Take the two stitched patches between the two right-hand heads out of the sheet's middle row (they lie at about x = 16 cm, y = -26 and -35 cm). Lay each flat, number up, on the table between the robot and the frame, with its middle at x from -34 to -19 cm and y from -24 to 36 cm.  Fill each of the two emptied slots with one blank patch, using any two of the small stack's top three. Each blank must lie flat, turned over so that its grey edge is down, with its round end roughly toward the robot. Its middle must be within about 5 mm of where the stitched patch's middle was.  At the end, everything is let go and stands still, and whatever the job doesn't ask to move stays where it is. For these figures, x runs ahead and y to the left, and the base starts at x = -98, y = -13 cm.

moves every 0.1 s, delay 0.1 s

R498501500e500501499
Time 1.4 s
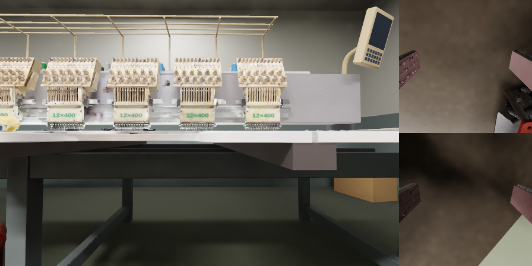C498 R604627322498598521580488559094e644605294 L397624342500600500600500499094e372600310 E500499

R492505499500498503500e499506496 L500498501
R484510499500497507500e499512491 L500498501
R476514499500496509500e499516487
R470516498501495511500e498520483
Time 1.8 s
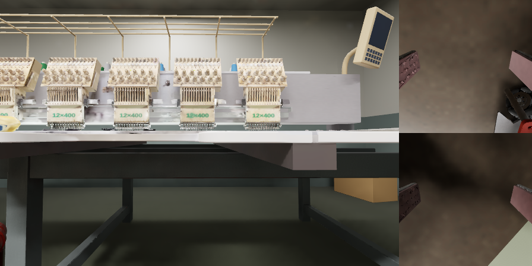C498 R598631322490597521579495561094e644609290 L397624342500600500600500499094e372600310 E500499

R466517497501496514500e497524477
R462517496501497517500e497526472
R460515495502497518500e497527467
R460512496502498519500e496526463
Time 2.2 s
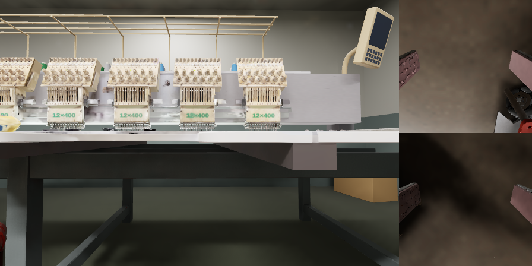C498 R583638321466591522575512565094e642619279 L397624342500600500600500499094e372600310 E500499

R462508497503501520500e496525458
R466505498504503520500e496523453
R473502499504505519500e496519449
R480500501505508519500e496515446
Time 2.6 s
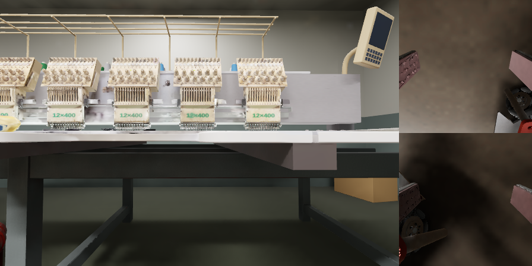C498 R568640322442576530571530563094e641628260 L397624342500600500600500499094e372600310 E500499

R488497504506510517500e496511443
R498497505506511515500e496505445
R507497507506513512500e497500444
R515499506505515510500e497495444
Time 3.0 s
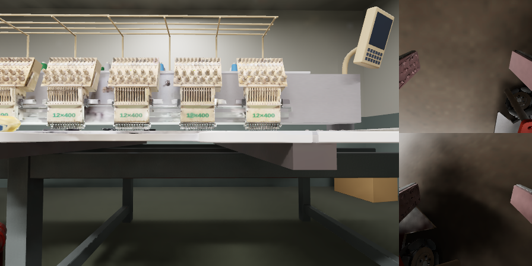C498 R567639325433557548574541554094e639631236 L397624342500600500600500499094e372600310 E500499

R523499506506516508500e496490445
R529500505506516505500e496486448
R533502502505515502500e497483453
R535502500504514501500e497481458
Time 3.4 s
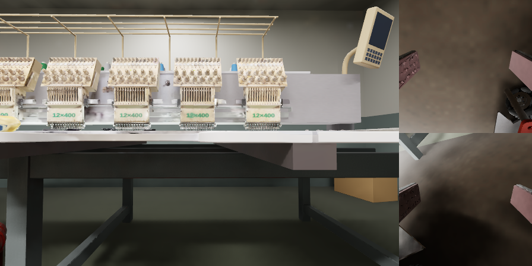C498 R580638328443546568582543539094e638626215 L397624342500600500600500499094e372600310 E500499

R535500499504513500500e497481463
R534500497504512498500e497480467
R529500496503510498500e498482473
R524500496502508498500e499485479
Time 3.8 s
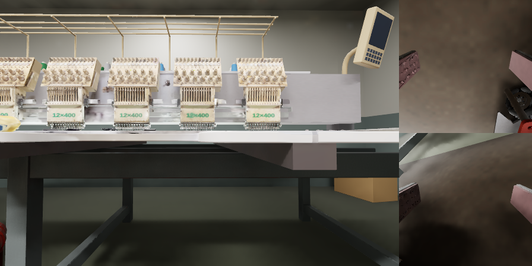C498 R595639328458543580589539526094e637619202 L397624342500600500600500499094e372600310 E500499

R517500496502505498500e499489486
R509499497501503499500e499493491
R502498499e500498497
R499498500
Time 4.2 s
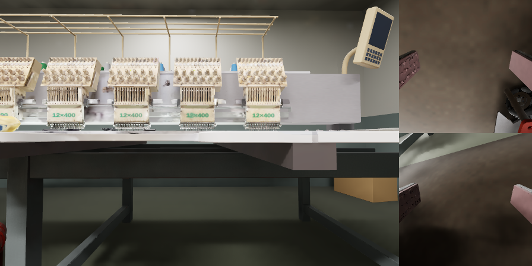C498 R600639327463543582591537521094e637616197 L397624342500600500600500499094e372600310 E500499

R498499500
R498499500
R498498500
R498498500
hold
R499494498499499499473 L500500499500500499473
R499489496497499498473 L500499498499500498473
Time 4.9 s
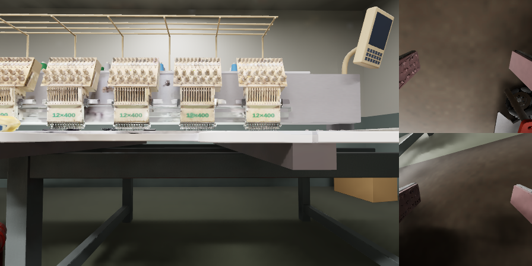C498 R600638326463543582590537522079e639612197 L397624342501600500600499500079e371598309 E500499

R500487496495499498488e525461506 L500498497499500498487e480483488
R500484496495499498500e521460507 L500496497499500497500e476478485
R500484497496499497500 L498496497
R499484497496499497500 L499496497499500498500
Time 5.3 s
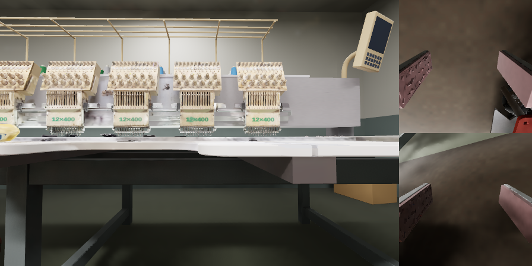C499 R599640329464549579591536520069e645607203 L396631346504600499600496499068e365601310 E500499

R499484496496499497500 L499497497498500497500
R500484496496499498500 L499497497499500497500e489483487
R500490498497500499500 L499497497e490487492
R500490497498500499500 L499496496499501498500
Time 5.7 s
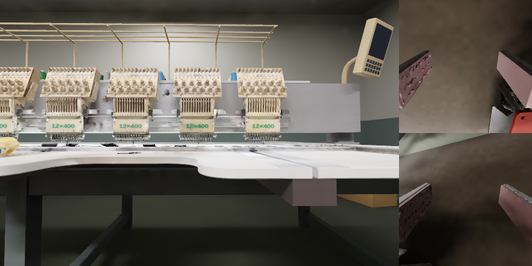C499 R601646326463554576592535520068e650608203 L397642343508600498600492500068e363608302 E500499

R500488495 L499496495498501496500
R501485495499499499500 L499494494497500495500
R501486496498499499500 L499495494498500495500
R501487495 L500495494498500495500
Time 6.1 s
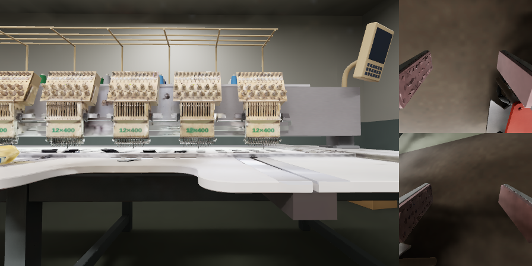C499 R599649324464556574592534519068e648607202 L395648341514599495599486498068e358611299 E500499

R501486495498499499500 L499494494498500495500
R501486495 L499495494498501495500
R501485496499499499500 L499495494498501495500
R500486495 L499495495498500495500
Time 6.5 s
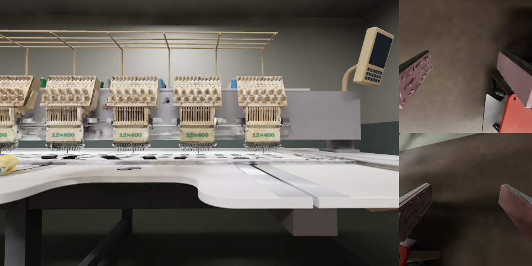C498 R601647318464559573593533519068e649602197 L397650338521597491598478496068e358611293 E500499

R501486495498500499500 L499494494498500495500
R501486495 L499494494498500495500
R501486496498499499500 L499494494498500495500
R501486496e505477501 L499493493499498495500
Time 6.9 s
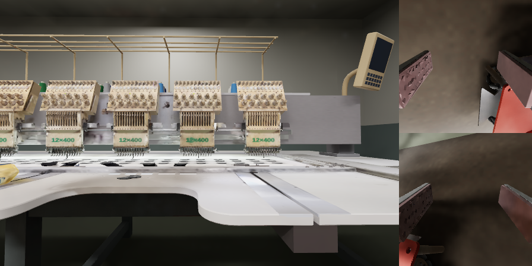C499 R602650319463561570592532521068e654601201 L397656332529595489596471500068e358614284 E500499

R501485495499499499500 L498490492499496494500
R501486494498499499500 L497489491499496493500
R501487495 L497490492500496493500
R501486496499499499500 L498490492500496493500
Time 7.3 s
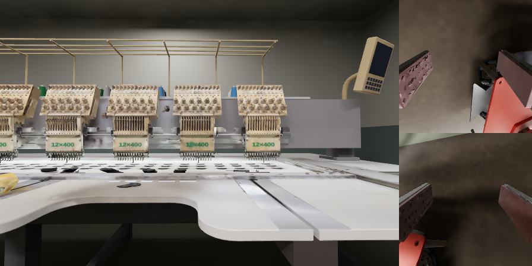C499 R598654314463563568593532520068e649602198 L392662328539592490592462505068e352620277 E500499

R501486496498499499500 L498490491499496493500
R501485495 L497489491499496494500
R501486495498500499500 L497489492499497494500
R500487495 L497489492499497493500
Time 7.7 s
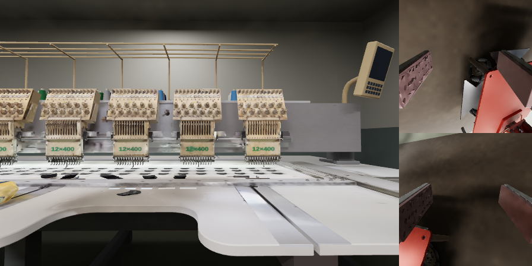C498 R604653311464565567593531519068e654598196 L396662325548587491588453509068e355621271 E500499

R501485495499499499500 L498489491500496493500e503492484
R501485495498499499500 L498489491500495493500e504493484
R500487495 L497489492499496494500
R501486496499499500500 L497489492499496494500
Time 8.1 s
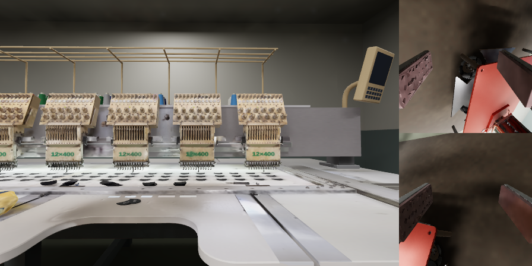C498 R606654312464567565593531519068e656595198 L395665325556582493582445515068e357623267 E500499

R501486495498499499500 L498490492500496493500
R501487495e498481499 L497490492500496493500
R500485495498500499500e495484497 L497489492499496494500
R500485495498499499500 L498489492499496493500
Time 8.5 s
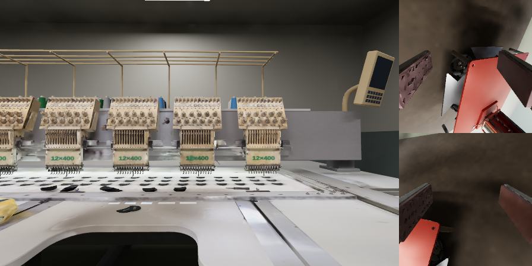C498 R605656310464569562593530520068e656594200 L393668321564576497575437521068e357626261 E500499

R501486496 L498488492499496493500
R501486495499500499500 L497489491499496493500
R501486495498500499500 L497490492500496494500
R501486496 L498487493500497496500
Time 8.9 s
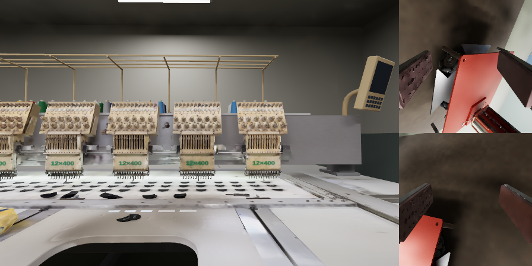C498 R604655309465571561594529520068e654592199 L390670318572569500567430525068e356626256 E500499

R501488496499499500500 L498487493500498498500
R501488496498499499500 L497487493500498499500
R501489495 L497487494500498500500
R500489496e502484500 L498488495501498500500
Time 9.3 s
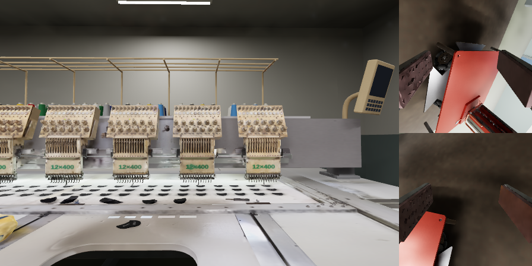C498 R605654311464573558593529523068e659588205 L390668315573568504564429529068e358625251 E500499

R500489497499499500500 L498489495501498499500
R501489496498499499500 L497488494
R501487496 L497486493500498499500
R501488496498500499500 L498486493500497499500
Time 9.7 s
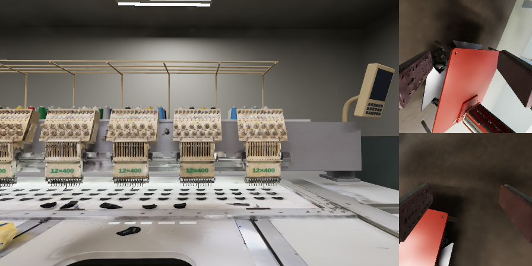C499 R605659303465574558594529520068e656590197 L388673313574567504563428529068e357630249 E500499

R500491496 L498489495
R500489497 L498489495500499499500
R501489496498499499500 L498488494501498499500
R501487496 L497486493
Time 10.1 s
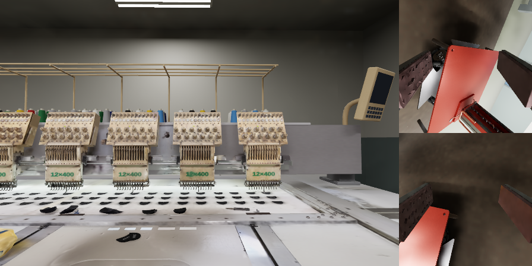C499 R607662303465576555594528522068e660590200 L389675309575566507561428531068e360632244 E500499

R501487496499500499500 L497487493500498499500
R500490497 L498489495
R500489497499499499500 L498488495500498500500
R501489496 L497488494500497500500
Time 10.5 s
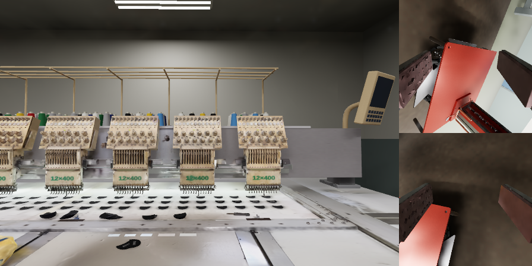C499 R603667304465577553594527522068e657592202 L384679307575566510560427533068e357635241 E500499

R501487495498499499500 L497486493
R501488495 L498487493501498499500
R501490497 L498489495e505494495
R500490497499500500500 L498488496
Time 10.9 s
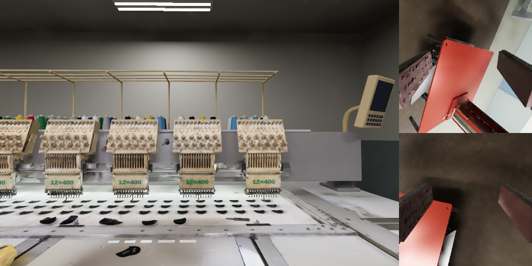C498 R607663301466578552594527522068e660585201 L387675305575565511558426534068e362630239 E500499

R500489496498500499500 L498487497499500501500
R501487495 L498485497
R501487496499499499500 L498484497
R500490497 L498487498
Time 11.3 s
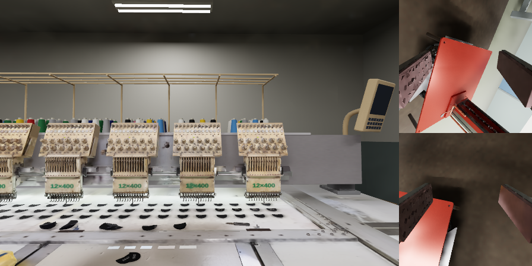C498 R607664297466580550594526522068e660585199 L386675301575566512559427535068e362631235 E500499

R501490497499499499500 L498488498500500501500
R501490495498500499500 L498487497499500502500
R501487496498500500500 L498484497
R501487496498499499500 L498485497
